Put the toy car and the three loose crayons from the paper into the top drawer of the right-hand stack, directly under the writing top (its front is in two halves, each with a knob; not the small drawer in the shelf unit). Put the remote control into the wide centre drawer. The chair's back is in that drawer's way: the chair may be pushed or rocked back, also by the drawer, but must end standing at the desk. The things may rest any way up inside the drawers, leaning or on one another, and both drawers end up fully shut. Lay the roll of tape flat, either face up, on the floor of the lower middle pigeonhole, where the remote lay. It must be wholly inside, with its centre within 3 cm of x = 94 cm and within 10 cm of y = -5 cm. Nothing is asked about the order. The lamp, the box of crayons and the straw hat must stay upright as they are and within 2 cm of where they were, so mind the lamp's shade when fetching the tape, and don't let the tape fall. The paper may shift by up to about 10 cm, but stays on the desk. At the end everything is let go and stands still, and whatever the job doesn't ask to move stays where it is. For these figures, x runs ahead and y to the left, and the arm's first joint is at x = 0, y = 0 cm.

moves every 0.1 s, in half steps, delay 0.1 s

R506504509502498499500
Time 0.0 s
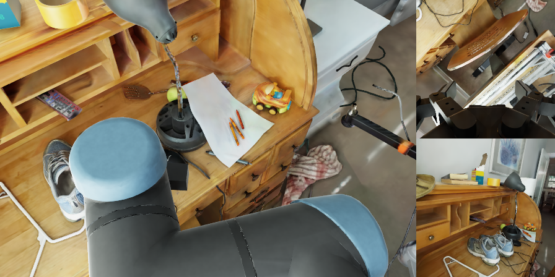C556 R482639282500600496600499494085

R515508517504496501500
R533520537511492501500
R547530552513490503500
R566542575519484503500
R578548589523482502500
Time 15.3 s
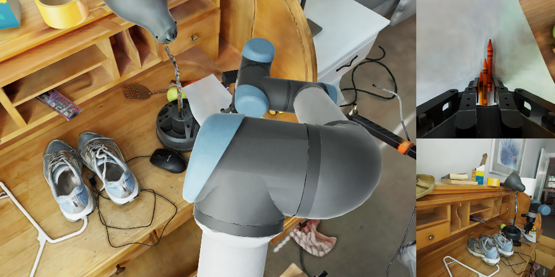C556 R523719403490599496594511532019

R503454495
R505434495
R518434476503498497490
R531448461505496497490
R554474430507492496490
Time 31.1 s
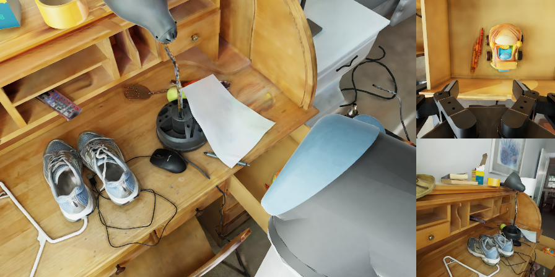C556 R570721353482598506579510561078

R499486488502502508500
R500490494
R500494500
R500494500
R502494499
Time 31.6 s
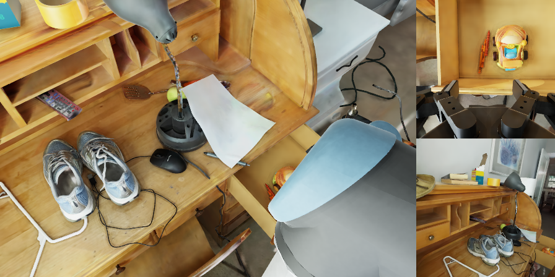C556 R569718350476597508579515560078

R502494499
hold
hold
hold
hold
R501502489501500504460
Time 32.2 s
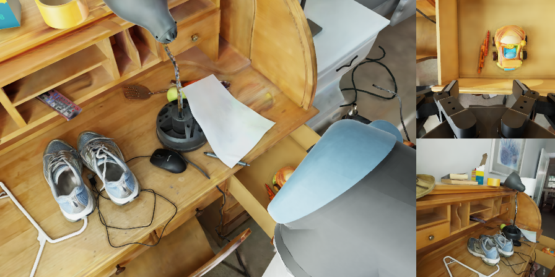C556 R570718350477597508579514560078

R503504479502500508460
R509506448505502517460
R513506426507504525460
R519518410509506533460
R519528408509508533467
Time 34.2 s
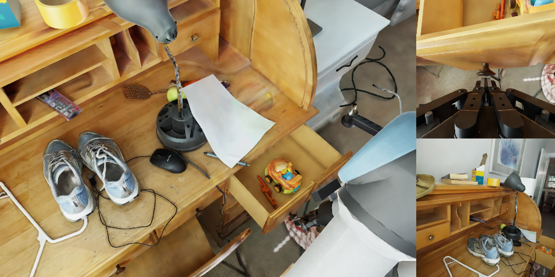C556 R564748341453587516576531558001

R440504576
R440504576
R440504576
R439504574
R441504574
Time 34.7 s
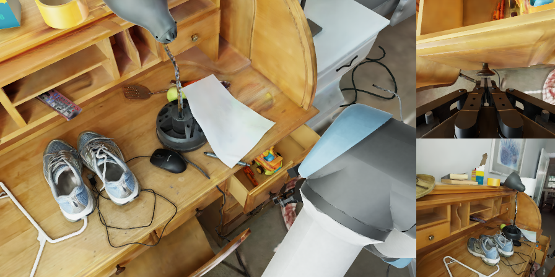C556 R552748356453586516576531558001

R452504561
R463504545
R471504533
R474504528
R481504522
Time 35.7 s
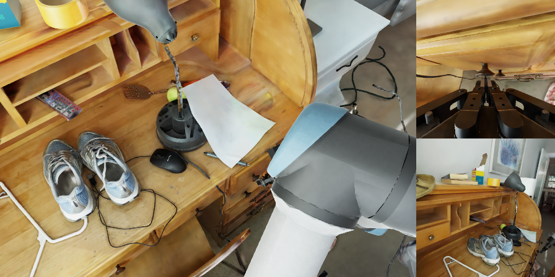C556 R541748371453587516576530558001

R499504496
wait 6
R502496493
R507488486
R513470470
R518454460
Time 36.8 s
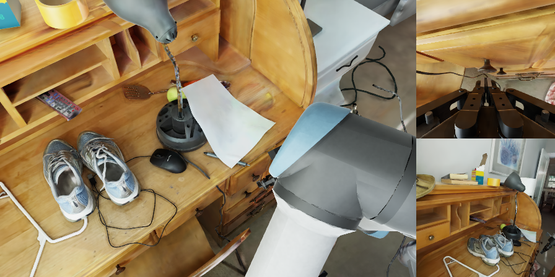C556 R541747369452586516575531558001

R498442447503492497540
R474438443507486494540
R441434433510476489540
R423428430511474487538
R404442429513468488526
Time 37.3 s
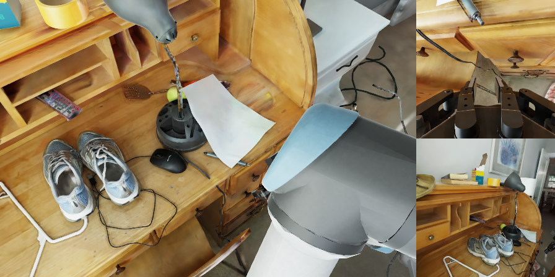C556 R535735356454588515570526566034

R399456432514468490514
R398494445514466496500
R401516454512468499500
R408542467511472503500
R411548470512474505500
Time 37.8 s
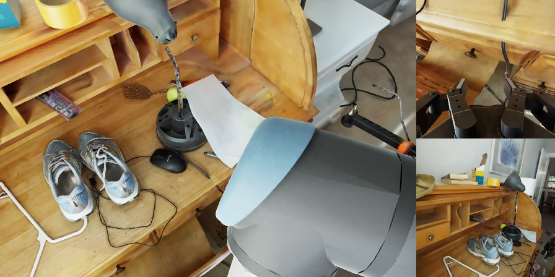C556 R512731342454588512552515584054

R431548481507480504500
R447542487505486503500
R466534497502494501500
R473532501
R478530504
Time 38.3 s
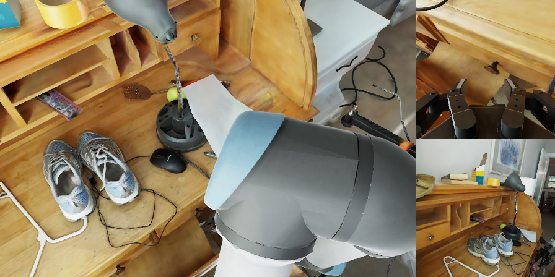C556 R499740339451586511541512590054

R481532505
R485526506
R487522506
R491512505
R496506501
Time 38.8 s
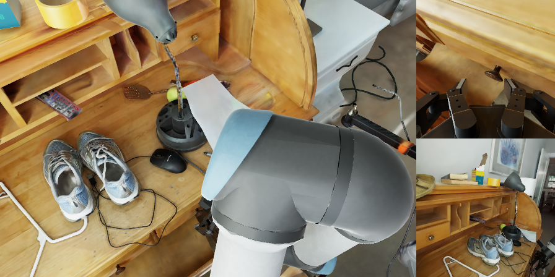C556 R495746340450586511541512590054

hold
hold
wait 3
R500502506500498500490
R499502511500498500490
R503500503500500500491
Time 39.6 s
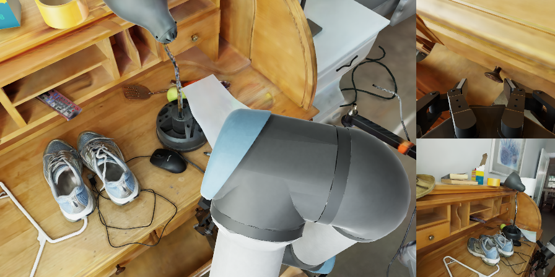C556 R495747340450586511541512591049

R506500490
R513500480499500496500
R517500479500498492500
R523500471499498480500
R526500466499498471500
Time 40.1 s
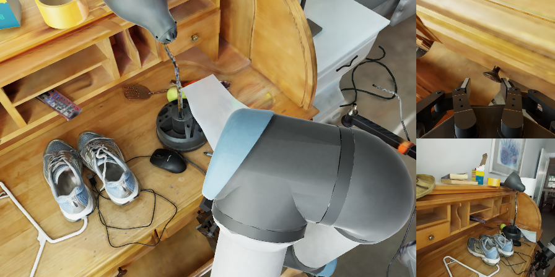C556 R497747339452587511541511591044

R529498461497498466500
R531498461497498466500
R529498461499500471500
R527498462500500477500
R522498467500500485500
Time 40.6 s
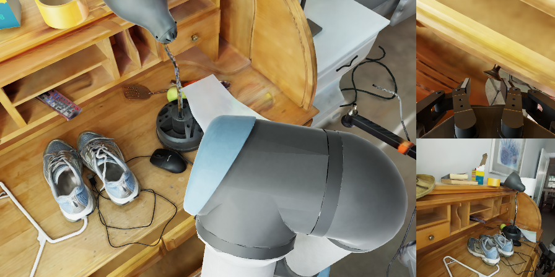C556 R503747331474596509541502591044

R519498472500500492500
R516498475
R516498473
R514498475
R513498478
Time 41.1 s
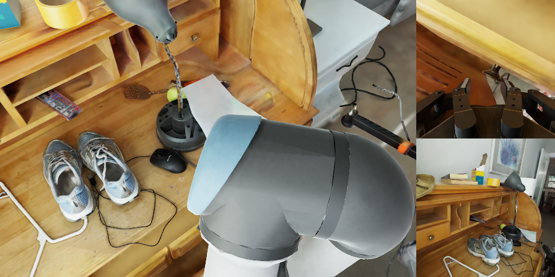C556 R508747325481598510542499591044

R508498485
R504498491
R500498494
R500498494
R500498494
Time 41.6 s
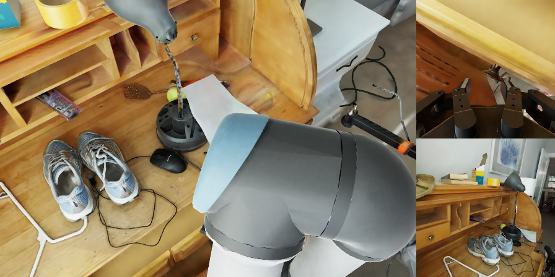C556 R510747323481598510542499591044

R498498494
R498498494
R500498494
R500498494
R498498494
R499500496
R499500496
R498500494
R499498496498504499500
R498498499498510499500
R497498503495522495500
R495496505494530493500
R496496507492536492500
R496494507494536491500
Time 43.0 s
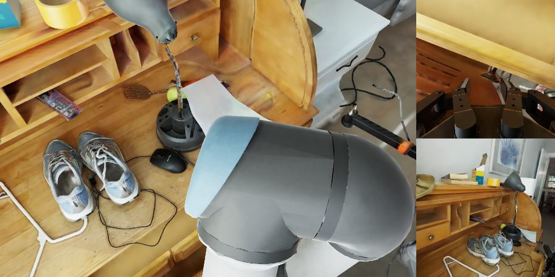C556 R509747324485598509554500584044

R494496510494536491500
R494494510494536491500
R496490509494530493500
R498482507497524495500
R497456505499512498500
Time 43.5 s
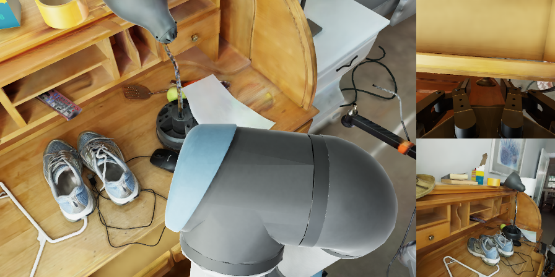C556 R508746326493599507575501566044

R497432503502508499500
R495402503505504503500
R493390504507504502500
R478374510511496510500
R466368513516490512500
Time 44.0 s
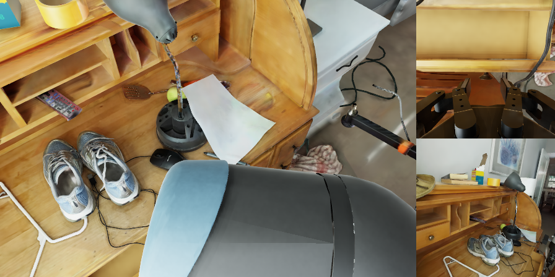C556 R507727327492599510578500562044

R452364521522486519522
R447364527526488520522
R438368538530492525519
R434372547530496527507
R427380553531500531500
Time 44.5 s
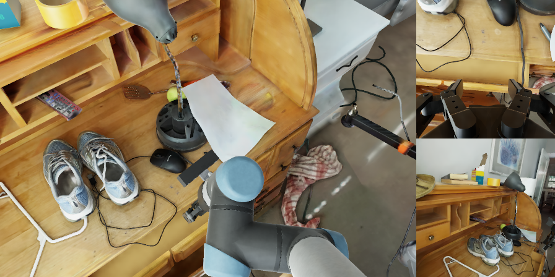C556 R495697333475593527573500568066

R422382556533500530500
R407398560531498529500
R395412564530496527500
R381440565525492524500
R374458563523490523500
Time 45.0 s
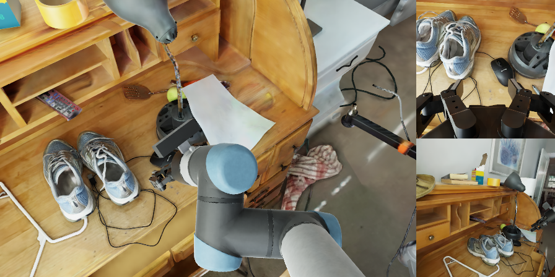C556 R474674347454576547572500569065

R366480563518486520500
R365492559515484519500
R365502561512484515500
R368506563512486513500
R385512566509490510500
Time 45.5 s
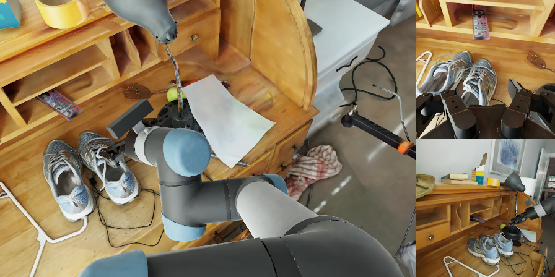C556 R444670361439561550564500577065

R400516566506492509500
R425520566503496503500
R437524567
R460520550
R472514534
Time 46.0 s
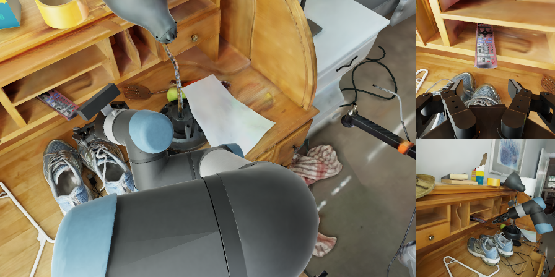C556 R425674376434556550560500580065

R489506511
R495504505
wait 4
R492504502
R485506506
R471510516
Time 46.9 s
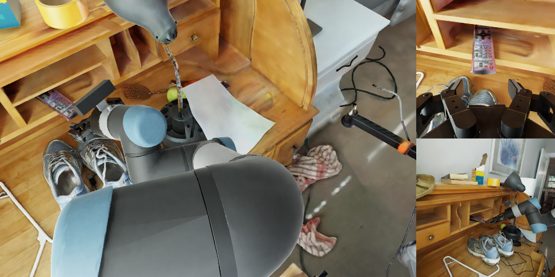C556 R422676380434556550560500580065

R461512525500498500500
R456514528
R456512530
R465510524
R472508520
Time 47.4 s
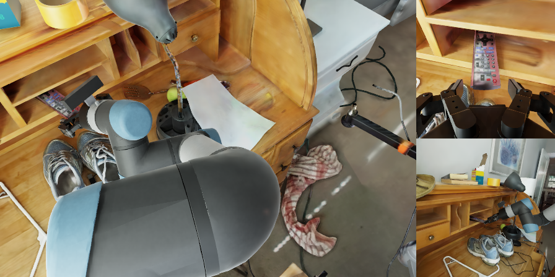C556 R413678385434556549560500580065

R483506513
R485506512
R491504506
R494502502
hold
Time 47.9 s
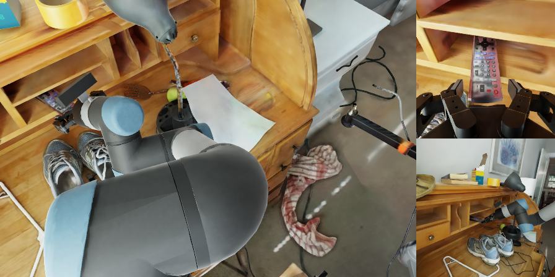C556 R410679388434556549560500580065

hold
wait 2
R500500500500500500460
R500500500500500500460
R500500500500500500460
R500500500500500500460
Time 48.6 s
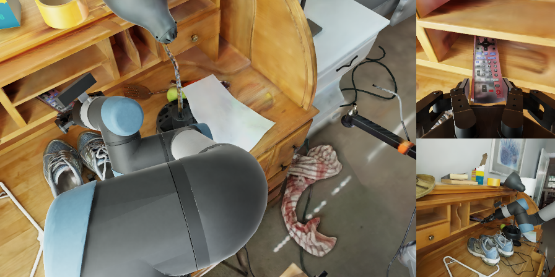C556 R409679388434556549560500580047

R502498499500500500460
R502498499500500500460
R504498499500500500460
hold
hold
